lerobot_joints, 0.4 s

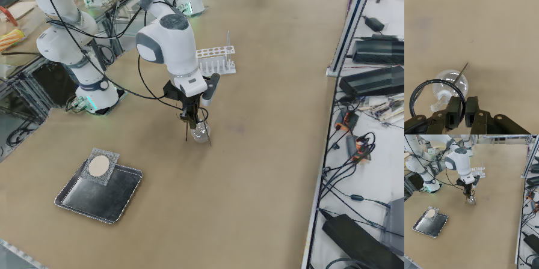R joints 0 13 -9 -124 2 137 -17, 555 -89 123, 0 0 -100, 12 -99 0, 7. Camera 883 -588 737, -34 56 -75, 91 41 -11
{"j1.pos": -0.2, "j2.pos": 12.5, "j3.pos": -9.1, "j4.pos": -124.0, "j5.pos": 2.5, "j6.pos": 136.7, "j7.pos": -17.0, "grip.pos": 11}

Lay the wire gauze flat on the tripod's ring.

{"j1.pos": -0.1, "j2.pos": 11.2, "j3.pos": -9.3, "j4.pos": -123.9, "j5.pos": 2.1, "j6.pos": 135.3, "j7.pos": -16.8, "grip.pos": 34}
